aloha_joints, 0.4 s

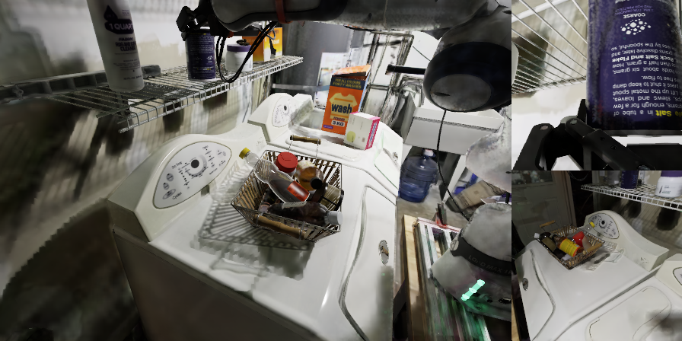R joints -133 -40 112 -72 24 141 15, 847 -33 419, 71 -33 -62, 41 91 -1, 84. Camera 345 629 467, 34 -79 -51, -90 -43 6
[-2.329, -0.705, 1.951, -1.261, 0.424, 2.461, 0.258, 0.94]

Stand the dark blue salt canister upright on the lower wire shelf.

[-2.280, -0.692, 1.920, -1.287, 0.407, 2.449, 0.270, 1.00]
